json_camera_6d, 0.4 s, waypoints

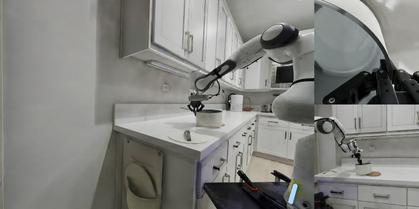R 314 81 1025, 11 95 30, -98 5 19, 5. Camera 192, 4 -100 -4
{"arm": {"position": [0.314, 0.081, 1.025], "rotation": [-0.168, 0.317, -0.934, -0.980, 0.050, 0.193], "gripper": 0.005}}

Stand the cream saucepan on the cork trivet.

{"arm": {"position": [0.315, 0.049, 1.023], "rotation": [-0.166, 0.274, -0.947, -0.983, 0.031, 0.181], "gripper": 0.000}}
